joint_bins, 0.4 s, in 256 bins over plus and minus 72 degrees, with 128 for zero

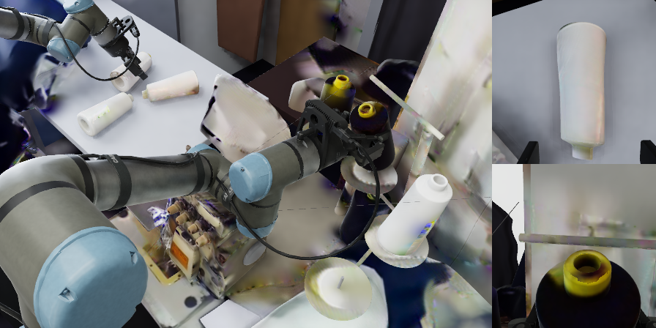R joints -91 -104 -109 29 79 -3, 698 -495 456, 97 -22 -4, -22 -97 6, 70. L joints -70 -112 -103 -32 71 39, 708 325 148, 47 -20 -86, -39 -92 1, 87. Camera 49 -720 1014, 51 43 -74, 69 -73 5

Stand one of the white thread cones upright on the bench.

128 128 129 120 129 130 88 127 124 129 132 128 127 255
